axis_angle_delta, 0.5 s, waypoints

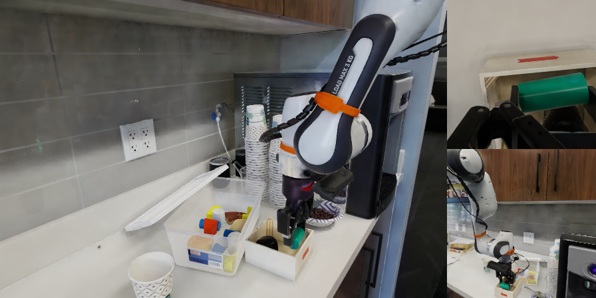R 414 1 75, 0 1 -100, -6 100 1, 64. Camera 113 550 488, 67 -69 -29, -72 -69 -3

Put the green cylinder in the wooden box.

position: 0.2 -0.1 -3.0; rotation: -0.34 0.00 0.94 1.6; gripper: 2.4
